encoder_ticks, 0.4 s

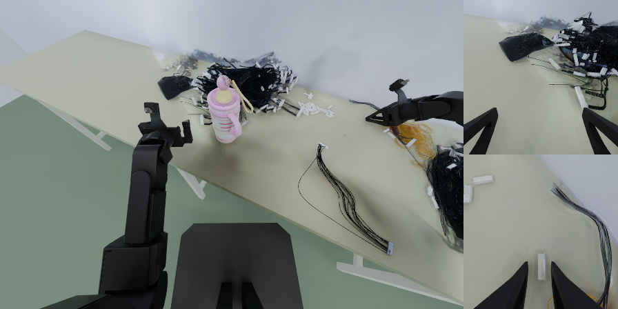R joints -58 62 75 -48 -71 40 28, 625 -520 17, 52 26 -81, 45 -89 0, 26. L joints -1 -4 1 114 6 1 -42, 559 218 62, 94 -1 -33, -1 -100 3, 99. Torso joints 120. Base. Camera 218 24 437, 50 0 -86, -1 -100 0
1389,2753,2900,1507,1242,2502,2371,26,2035,2001,2054,3340,2112,2065,1571,99,120,0,0,2048

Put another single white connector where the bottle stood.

1392,2749,2900,1520,1248,2507,2359,28,2035,2001,2054,3340,2112,2065,1571,99,120,0,0,2048
